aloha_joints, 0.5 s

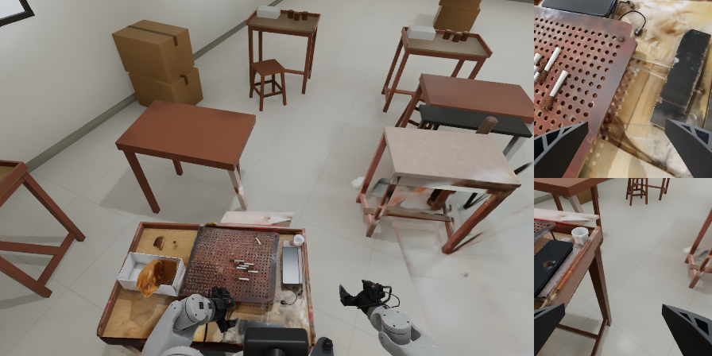R joints -6 21 -30 -133 73 8 -12, 359 -304 157, 78 23 -58, 26 -96 -3, 89. L joints 117 -52 -95 -140 24 43 -70, 276 147 107, 33 -43 -84, -92 -36 -18, 84. Camera -64 22 1205, 68 2 -74, 4 -100 2
[2.044, -0.906, -1.653, -2.446, 0.428, 0.756, -1.218, 0.93, -0.112, 0.370, -0.528, -2.325, 1.274, 0.140, -0.201, 0.99]

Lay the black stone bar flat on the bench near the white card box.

[1.951, -0.841, -1.498, -2.449, 0.485, 0.782, -1.248, 0.87, -0.112, 0.370, -0.528, -2.325, 1.274, 0.140, -0.201, 0.99]
